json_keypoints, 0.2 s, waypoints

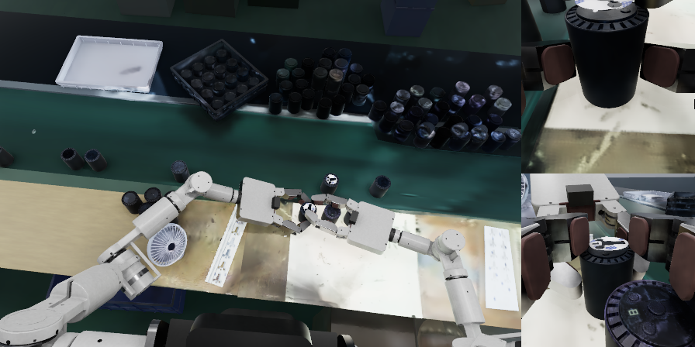R 545 -158 104, 33 94 -11, 94 -34 -4, 43. L 542 -163 35, 2 -92 -39, -100 0 -5, 38. Camera 19 -8 1278, 48 3 -88, 8 -100 1
{"right": {"points": [505.5, -269.9, 117.7, 516.1, -147.0, 105.1, 574.8, -168.2, 102.7]}, "left": {"points": [539.6, -53.0, 82.5, 513.3, -163.2, 33.5, 570.9, -163.2, 36.7]}}

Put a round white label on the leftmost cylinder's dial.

{"right": {"points": [505.5, -270.0, 113.4, 516.3, -147.1, 101.3, 574.3, -168.0, 98.6]}, "left": {"points": [537.4, -52.3, 80.0, 517.5, -162.5, 31.0, 563.3, -162.2, 33.3]}}
